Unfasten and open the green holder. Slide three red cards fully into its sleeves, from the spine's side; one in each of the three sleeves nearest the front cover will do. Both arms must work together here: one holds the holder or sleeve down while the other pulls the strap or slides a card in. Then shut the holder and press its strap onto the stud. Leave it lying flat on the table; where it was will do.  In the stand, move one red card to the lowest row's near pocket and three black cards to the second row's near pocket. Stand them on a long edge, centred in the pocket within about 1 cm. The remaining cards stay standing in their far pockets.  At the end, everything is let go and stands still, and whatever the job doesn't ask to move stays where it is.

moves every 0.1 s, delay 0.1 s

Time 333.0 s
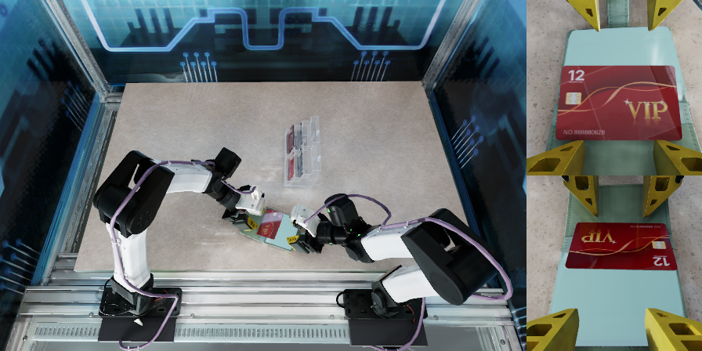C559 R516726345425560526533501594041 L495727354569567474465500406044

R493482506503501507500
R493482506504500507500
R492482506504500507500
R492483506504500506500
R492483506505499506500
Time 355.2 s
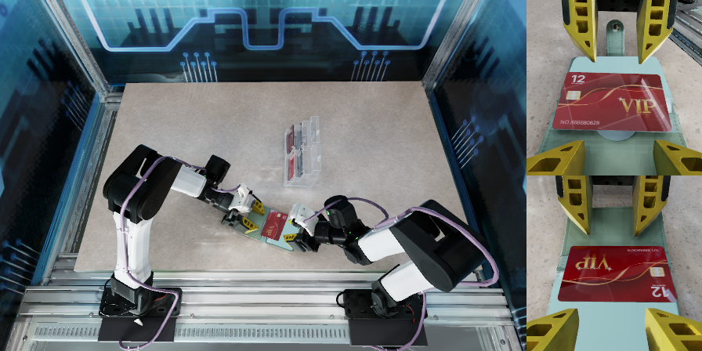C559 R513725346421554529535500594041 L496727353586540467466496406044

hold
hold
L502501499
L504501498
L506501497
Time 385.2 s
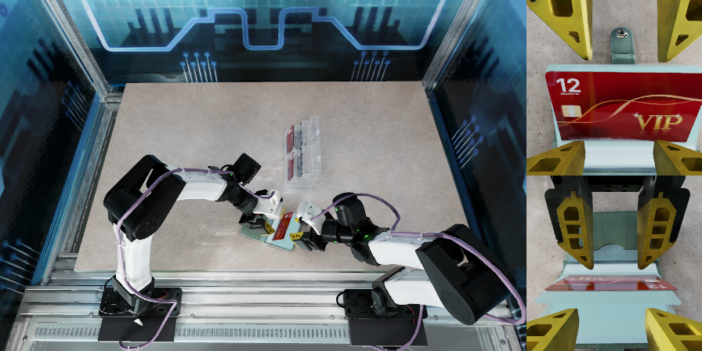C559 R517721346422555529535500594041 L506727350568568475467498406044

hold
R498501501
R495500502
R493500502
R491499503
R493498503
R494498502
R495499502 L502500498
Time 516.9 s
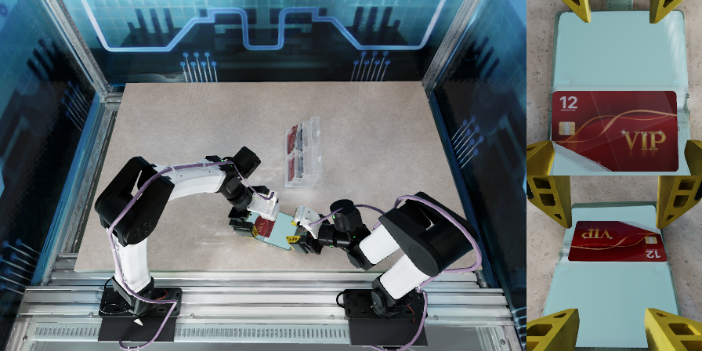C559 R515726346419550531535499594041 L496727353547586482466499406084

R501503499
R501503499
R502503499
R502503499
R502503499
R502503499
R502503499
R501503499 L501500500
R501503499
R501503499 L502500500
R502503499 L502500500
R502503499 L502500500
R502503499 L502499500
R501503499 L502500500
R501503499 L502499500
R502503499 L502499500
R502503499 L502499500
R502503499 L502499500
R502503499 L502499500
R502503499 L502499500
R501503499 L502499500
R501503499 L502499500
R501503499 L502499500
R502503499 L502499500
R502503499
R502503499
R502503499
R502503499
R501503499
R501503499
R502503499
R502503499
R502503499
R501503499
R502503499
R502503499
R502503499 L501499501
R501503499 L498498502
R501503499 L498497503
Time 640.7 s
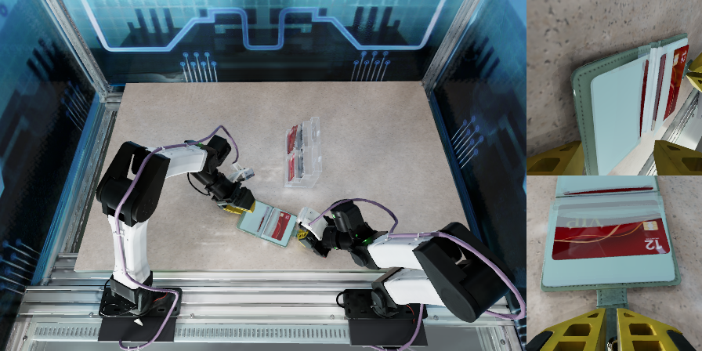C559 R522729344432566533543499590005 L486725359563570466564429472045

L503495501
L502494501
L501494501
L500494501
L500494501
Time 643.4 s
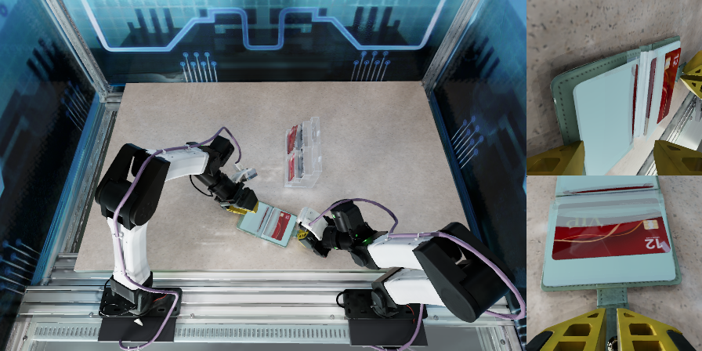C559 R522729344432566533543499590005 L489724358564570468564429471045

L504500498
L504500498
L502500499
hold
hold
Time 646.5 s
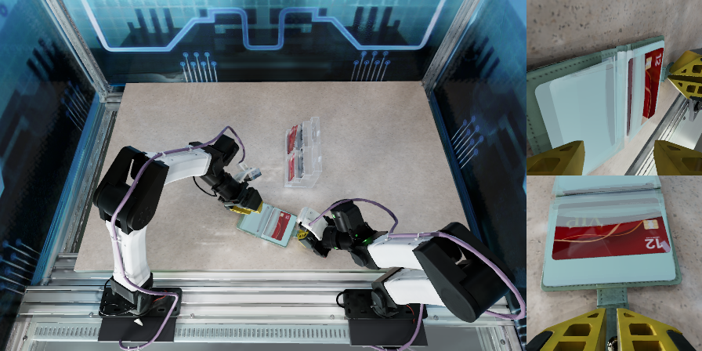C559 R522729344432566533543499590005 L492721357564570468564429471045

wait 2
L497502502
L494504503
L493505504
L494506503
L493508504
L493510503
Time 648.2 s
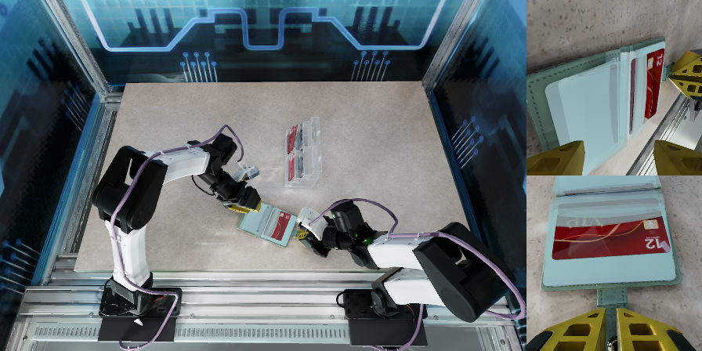C559 R522729344432566533543499590005 L491720357564570468564429471045

L497514500
L497512499
L498508498
L498504497
L499502499
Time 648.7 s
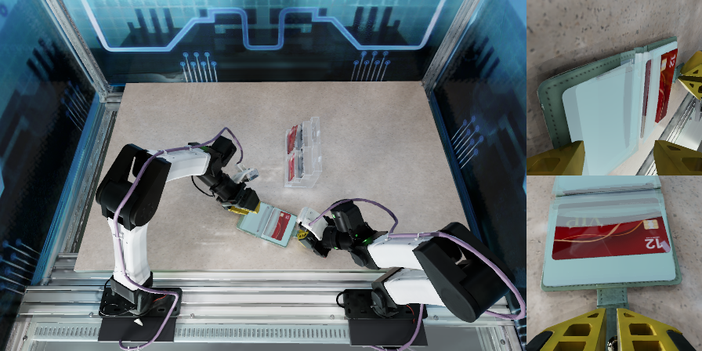C559 R522729344432566533543499590005 L490724358564570468564429470045

hold
hold
hold
hold
L500501499
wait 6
L501501499
L502500499
L503500498
L503499498
L504499498
L505499498
L505499498
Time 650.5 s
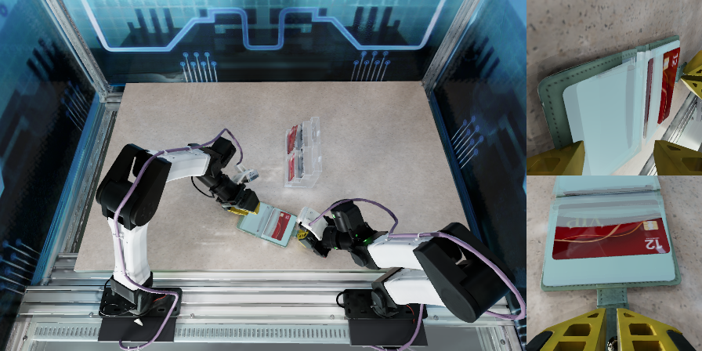C559 R522729344432566533543499590005 L490724357564570468563429470045

L506499498
L507499497
L507498496
L506498497
L505499497
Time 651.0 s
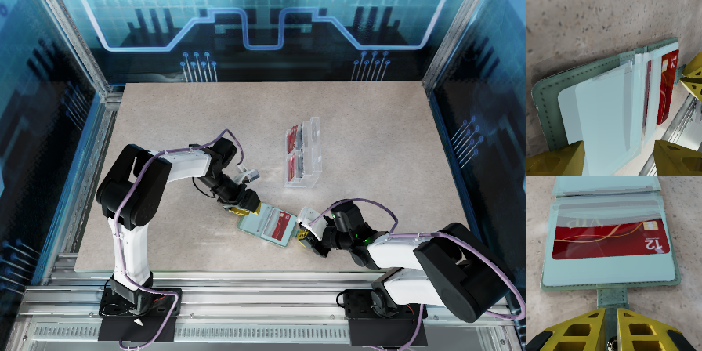C559 R522729344432566533543499590005 L490724357564570468564429471045

L504498497
L504498497
L504498497
L503499497
L502499498
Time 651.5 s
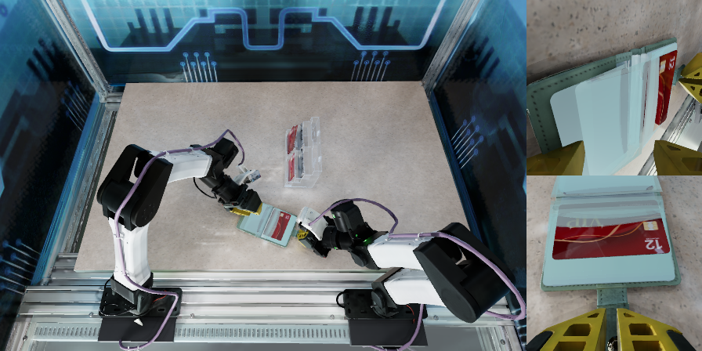C559 R522729344432566533543499590005 L491724357564570468564428471045

hold
hold
hold
L500498499
L501498499
L501497499
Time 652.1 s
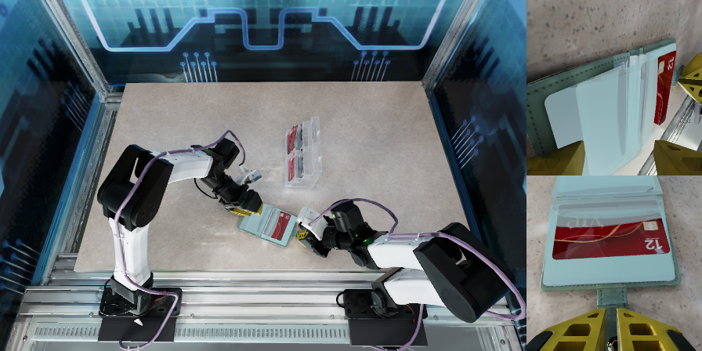C559 R522729344432566533543499590005 L492724357564570468564428471045

L502497499
L502497499
L501497499
L501497500
L500497501
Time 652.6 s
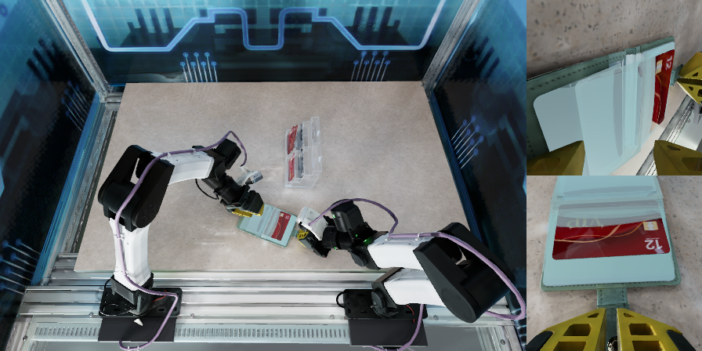C559 R522729344432566533543499590005 L492724356564570467564428471045

L500497501
L500496501
L500497501
L500497501
L500497501
L500497501
L500497501
L500497500
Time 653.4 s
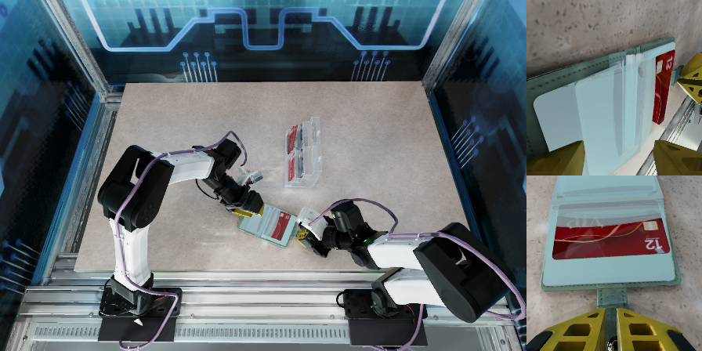C559 R522729344432566533543499590005 L493724356563570468564429471045

L500497501
L500498501
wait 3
L500499500
L501498500
L501498500
L502498500
L502498500
L503497499
L503497499
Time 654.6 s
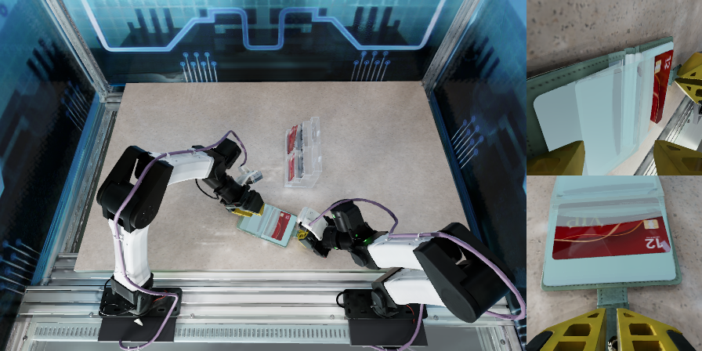C559 R522729344432566533543499590005 L493724356563570468564429471045

L503496499
L503496500
L502497500
L502498500
L502498501
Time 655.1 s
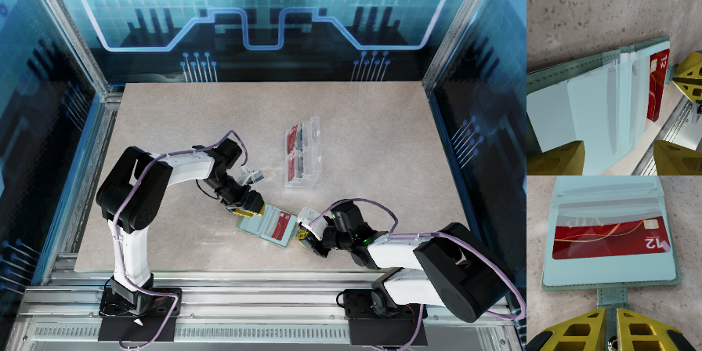C559 R522729344432566533543499590005 L493723355563570468564429471045

L502498501
L502498501
L502498501
L502498501
L501498501
L501498502
L501499502
hold
L501499502
L501499502
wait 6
L499496495
L499492490
L499491486500489500500
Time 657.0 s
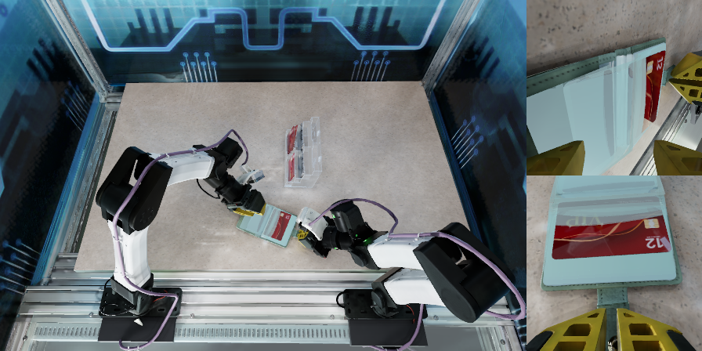C559 R522729344432566533543499590005 L494722356564570468564429471045

L499494482499478500500
L498500482499469501500
L502503493501464501500
L505503503503461500500
L506502508504458499500
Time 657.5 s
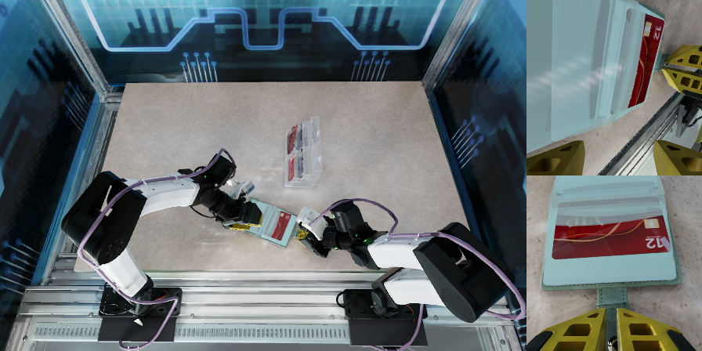C559 R522729344432566533543499590005 L492719345568571483571430490045

L505501509504457498500
L504499510505456498500
L503498512505455497500
L501497514506454497500
L500500516506464497500
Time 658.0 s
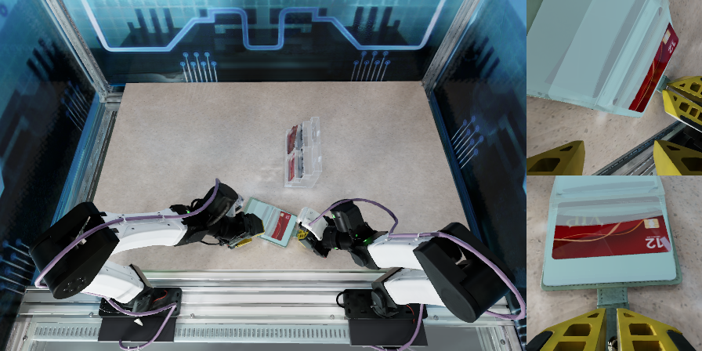C559 R522729344432566533543499590005 L494720339566574512571433521045

L498503517506474497500
L497506516505482497500
L497509512505488497500
L498510509505492498500
L498509508504494499500
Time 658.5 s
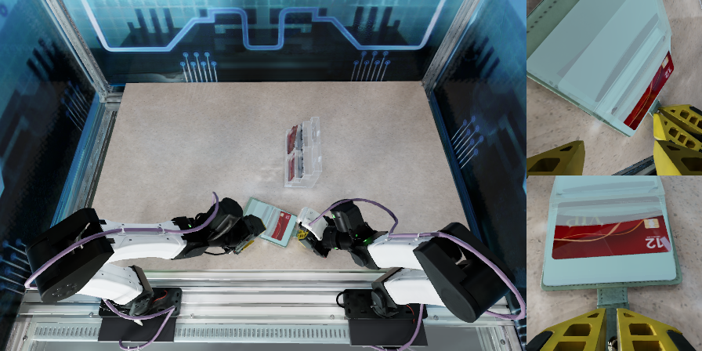C559 R522729344432566533543499590005 L494721340563573528564431535045

L497507508504495500500
L497506508504496500500
L497506507504496500500
L497506507504496500500
L498505506504497500500
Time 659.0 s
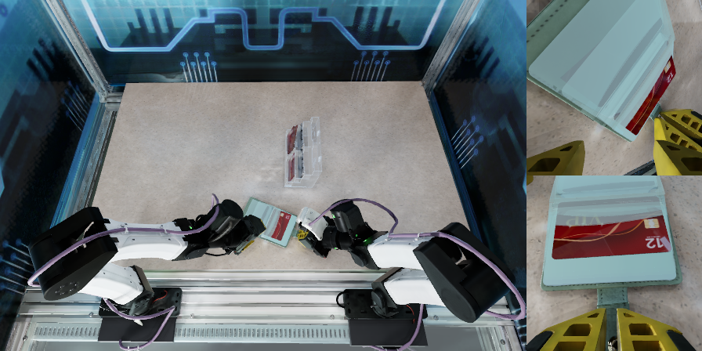C559 R522729344432566533543499590005 L494722341562572530563431536045

L500502505503498499500
L502498504503499498500
L502498502
hold
hold
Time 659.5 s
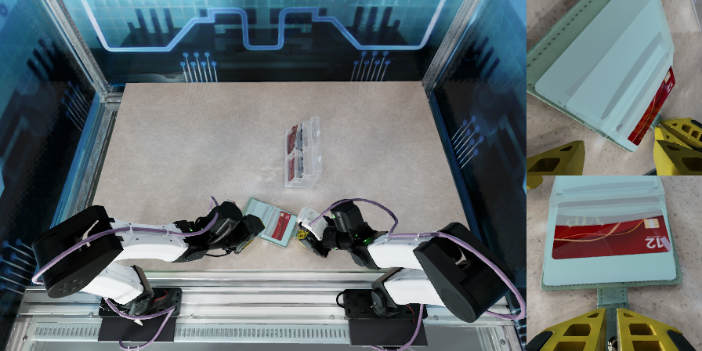C559 R522729344432566533543499590005 L494723343562571535561429535045

hold
L499501499
L499501499
L499501499
L499501498
L499501499
L499501499
L499501499
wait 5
L500501500499494501500
L500501500499488501500
L501500502500482501500
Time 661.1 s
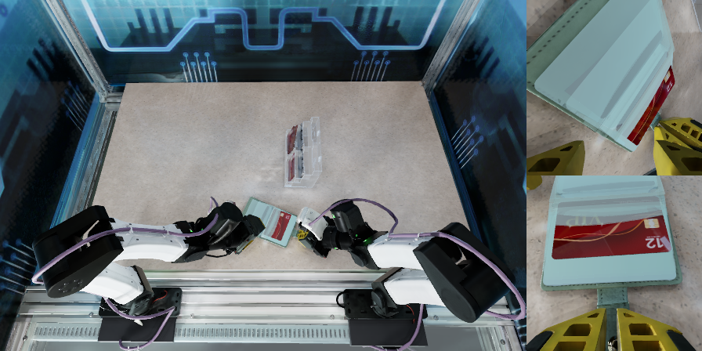C559 R522729344432566533543499590005 L494723342561571535561429536045

L500499507501478500500
L499497511501476500500
L500495514502474500500
L503492515502474499500
L504491515503474498500
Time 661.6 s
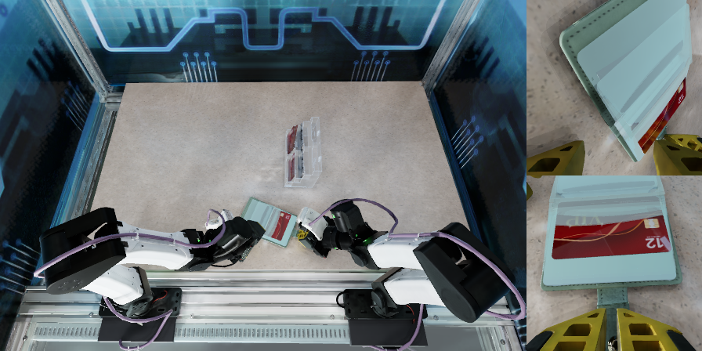C559 R522729344432566533543499590005 L494725340551573546554432549045

L503492515503479498500
L501494513503485499500
L502494512503491500500
L504494511503494500500
L506493509503496500500
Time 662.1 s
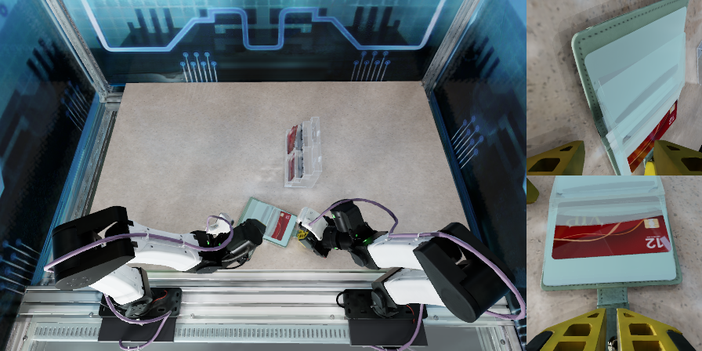C559 R522729344432566533543499590005 L494725343542572555544431558045

L506493508503497499500
L505493507503497499500
L505493507503498499500
L505493507503498499500
L505493507503498500500
L505493506503498499500
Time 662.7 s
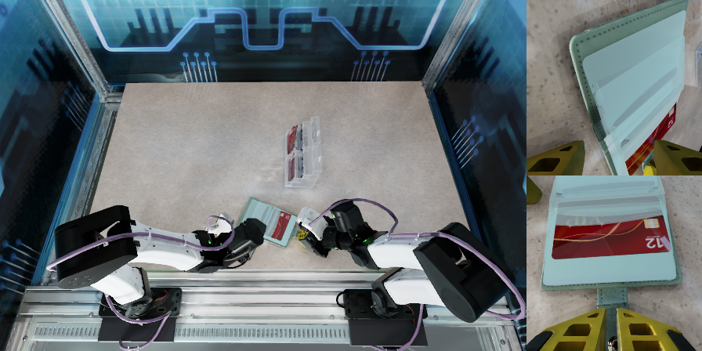C559 R522729344432566533543499590005 L494725343541572556543431558045

L504494505
L500498502
hold
hold
hold
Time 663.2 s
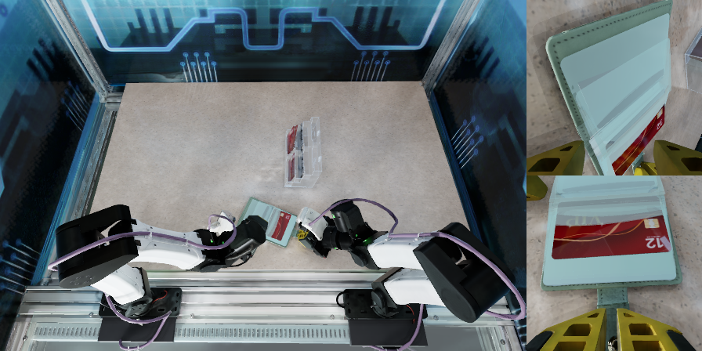C559 R522729344432566533543499590005 L495723345541570558542429557045

L501500500
L502500501
L503500502
L503500503
L503499504
L503499504
L503499503
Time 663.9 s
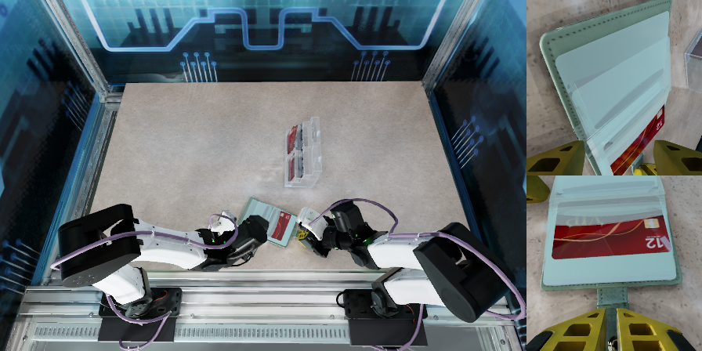C559 R522729344432566533543499590005 L496724345541571558542429557045

L503500504
L502500504
L503500505
L502498505
L502498505
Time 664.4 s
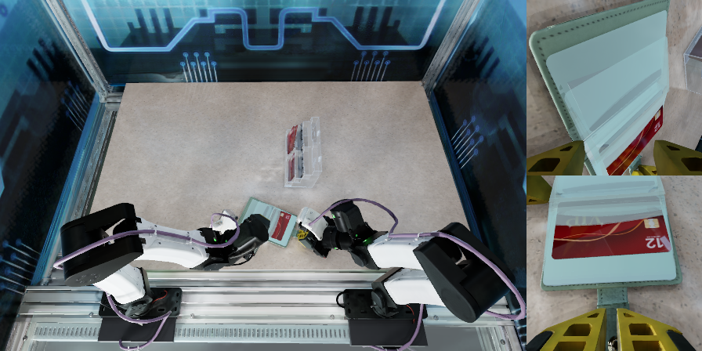C559 R522729344432566533543499590005 L496724346540571558541429557045

L503497504
L503496504
L503497503
L502498502
L502499501
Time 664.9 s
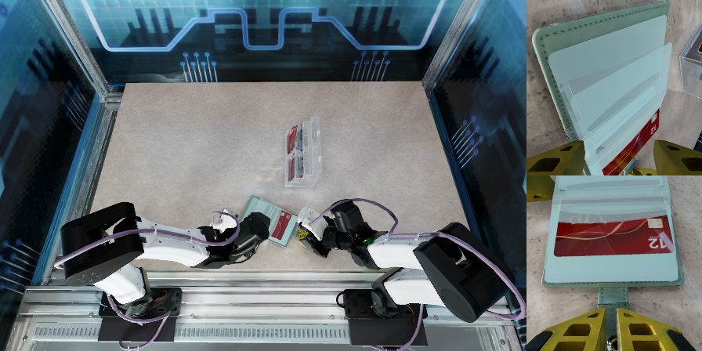C559 R522729344432566533543500590005 L497723347540570559541429557045

L502499501
L502499501
L502499501
L502499500
hold
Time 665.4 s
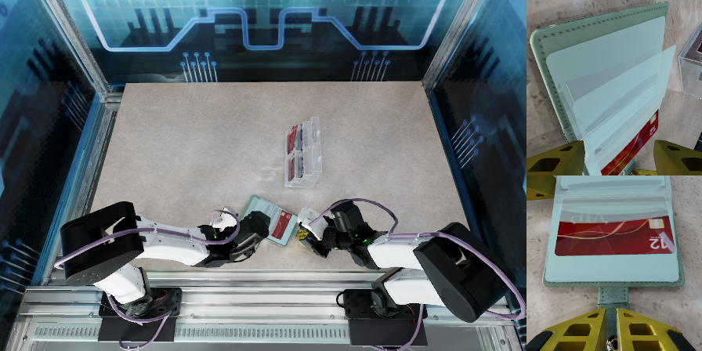C559 R522729344432566533543500590005 L497723348540570558541429557045

hold
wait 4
L500499500
L500497500
L501496500
L501495501
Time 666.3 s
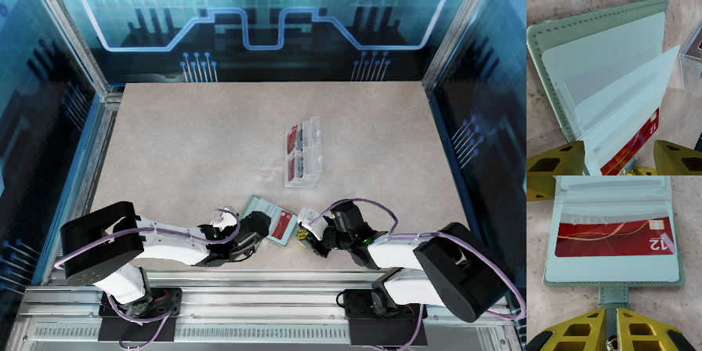C559 R522729344432566533543500590005 L497723348541571558542429557045

L501494501
L502494501
L502493501
L503492501
L504491501
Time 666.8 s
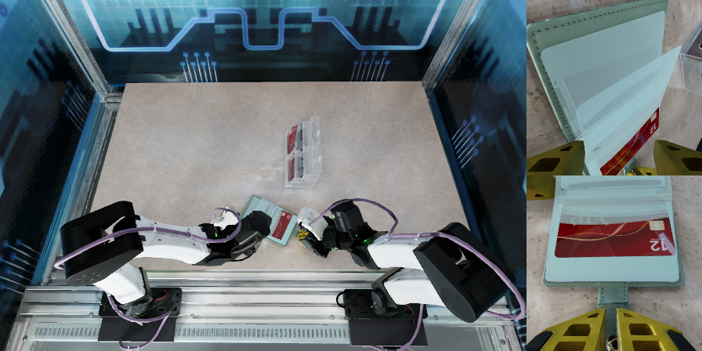C559 R522729344432566533543500590005 L497723348540572557543430557045

L504490501
L504490501
L504491501
L504491501
L504491501
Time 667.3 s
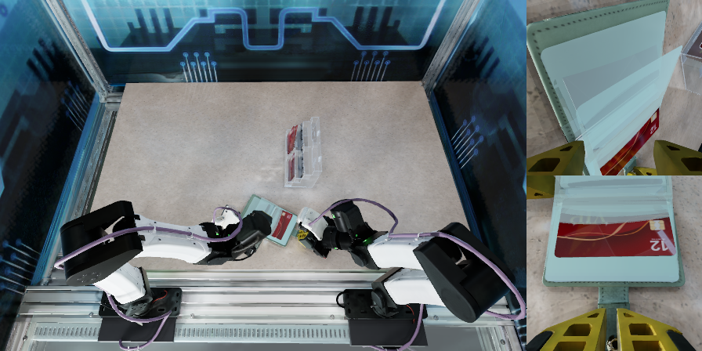C559 R522729344432566533543500590005 L497722348540572557544431557045

L504491501
L504491501
L504492501
L503493501
L503495501
L502497502
L501498502
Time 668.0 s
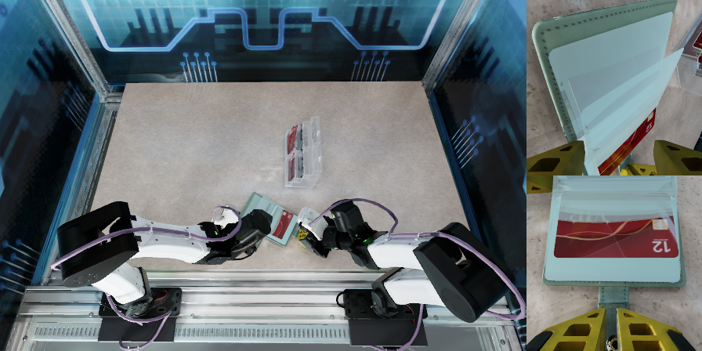C559 R522729344432566533543500590005 L498721348541571557543430557045

L501498502
L501498501
L501499501
L501499501
L501499501
L501499501
L501499502
L501499502
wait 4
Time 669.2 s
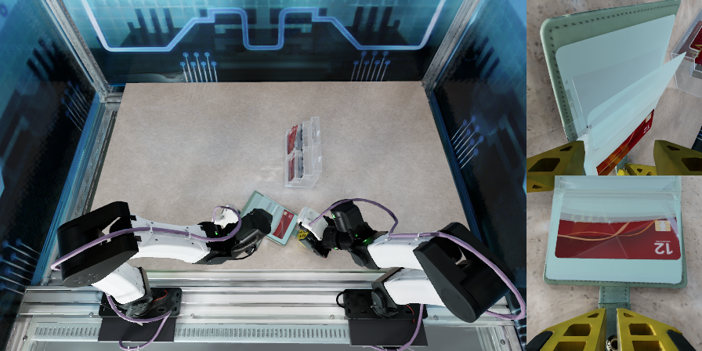C559 R522729344432566533543500590005 L498720348541571558542429557045

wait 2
L500502499
L499503499
L498504499
L498506499
L497507499
L495510498
L492514496498501504500
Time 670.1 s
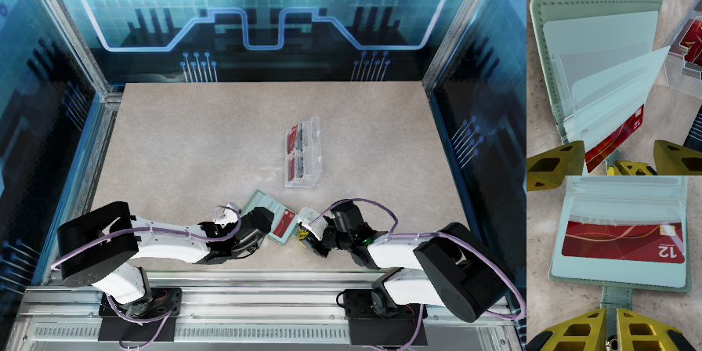C559 R522729344432566533543499590005 L500718349544567560539426555045

L487519494497501506500
L485523493496501508500
L483525493496501509500
L481527493495501509500
L480528493495501510500
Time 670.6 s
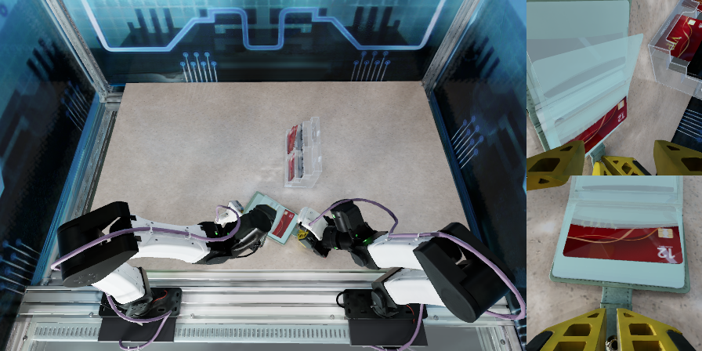C559 R522729344432566533543499590005 L502716350547564561535424554045

L478529493495501510500
L476530492495501511500
L476531492495501511500
L476529492495502511500
L478528492495502511500
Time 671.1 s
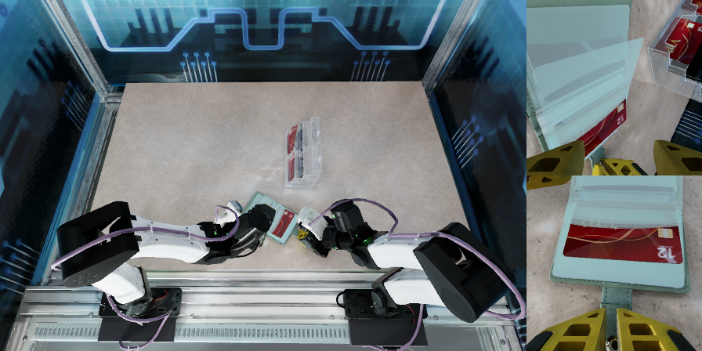C559 R522729344432566533543499590005 L501716351546564561534423554045

L479528491495502511500
L480527490495503511500
L480527490495503511500
L483524491495502509500
L488517493496502507500
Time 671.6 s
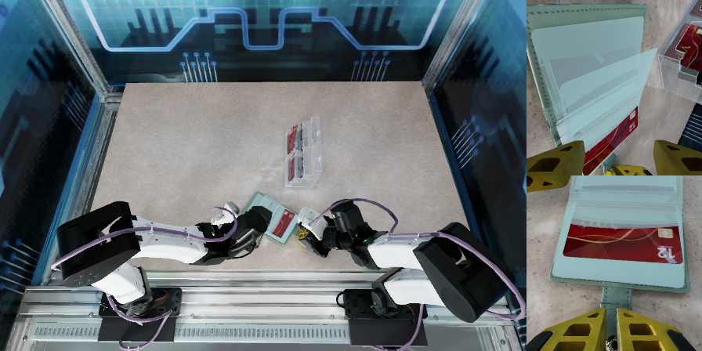C559 R522729344432566533543499590005 L498719350544566560537425555045

L492512495497501506500
L494509497498501504500
L496506498498500503500
L498503499
hold
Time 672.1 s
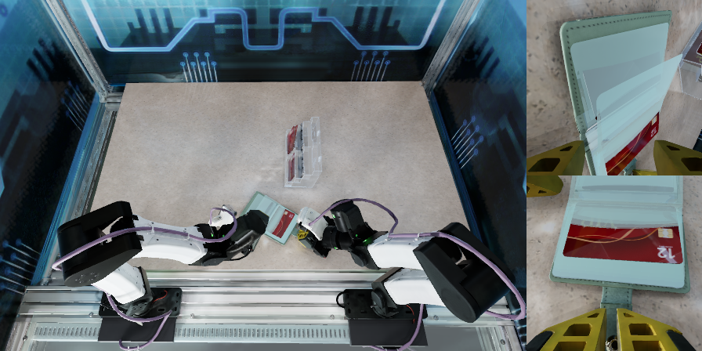C559 R522729344432566533543499590005 L496723348541571557542429557045

hold
L502498501
L502498501
L502498501
L502498501
L502498501
L502498501
L502498501
L502498501
L502498501
L502498501
L502497501
L502497501
L502497501
L500495503501500499509
L497492504501500499509
L496490506501500499512
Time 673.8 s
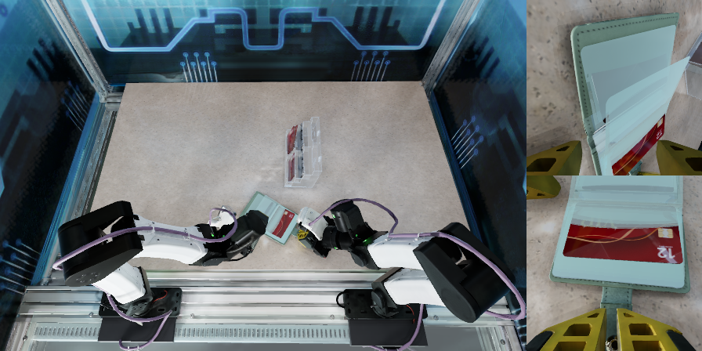C559 R522729344432566533543499590005 L495724348540572557543430558051

L495489507501501499508
L496488506501502499509
L496487506501502499505
L496488505501503500508
L496489505501503500506
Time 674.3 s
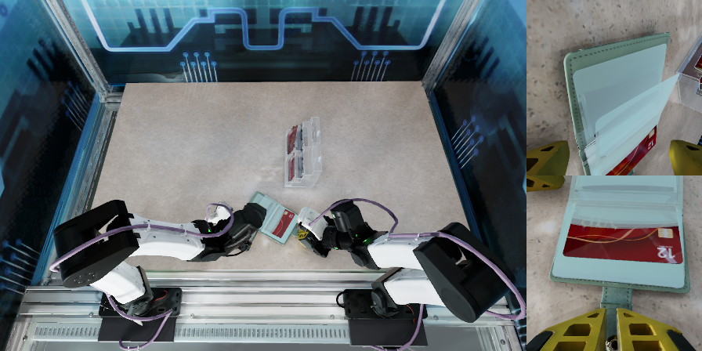C559 R522729344432566533543499590005 L493723351539571558540430559066

L498490503501503500500
L501490501501504500500
L502491499501504499500
L502490500502503499500
L502490500502503499500
